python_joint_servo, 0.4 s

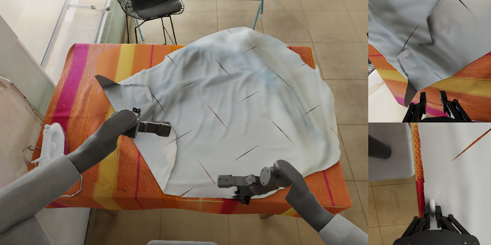R joints 111 72 -118 -112 32 35 64, 345 -233 18, 0 30 -95, 100 -5 -1, 9. L joints -132 23 131 -83 -37 34 -51, 591 153 180, 54 7 -84, -82 23 -52, 25. Camera 130 -58 1013, 47 3 -88, 2 -100 -3
right.servo_j([1.933, 1.256, -2.061, -1.963, 0.558, 0.604, 1.118])
right.gripper.move(0.009)
left.servo_j([-2.298, 0.398, 2.279, -1.446, -0.641, 0.600, -0.890])
left.gripper.move(0.025)

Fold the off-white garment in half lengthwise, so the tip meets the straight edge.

right.servo_j([1.888, 1.174, -1.980, -2.075, 0.762, 0.864, 0.891])
right.gripper.move(0.000)
left.servo_j([-2.236, 0.365, 2.259, -1.389, -0.512, 0.483, -0.949])
